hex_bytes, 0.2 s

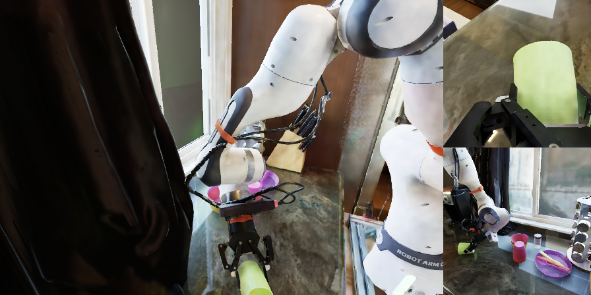R 75 500 347, 17 61 -78, -98 5 -18, 63. Camera 534, 0 39 92, 100 0 0

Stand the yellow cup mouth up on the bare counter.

7CC80281B7FF813803BDB
